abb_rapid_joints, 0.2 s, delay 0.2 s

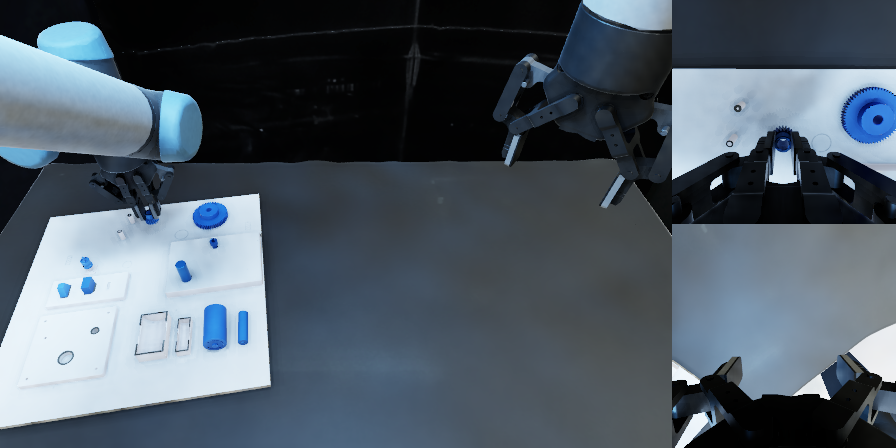R joints -205 -116 115 -90 -90 18, 337 -255 314, 0 1 -100, -67 -74 -1, 85. L joints -191 -67 108 -131 -90 -18, 576 271 62, -1 0 -100, 11 -99 0, 14. Camera 22 -30 597, 68 -2 -73, -5 -100 -1
T_ROB_R: MoveAbsJ [-204.6,-115.6,115.2,-89.6,-89.7,17.6], vmax, fine, tool0;
T_ROB_R: g_MoveTo 85.0;
T_ROB_L: MoveAbsJ [-191.3,-66.9,108.0,-130.7,-90.3,-17.6], vmax, fine, tool0;
T_ROB_L: g_MoveTo 14.4;

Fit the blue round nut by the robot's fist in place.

T_ROB_L: MoveAbsJ [-186.2,-64.4,104.2,-129.8,-90.3,-12.4], vmax, fine, tool0;
T_ROB_L: g_MoveTo 0.1;
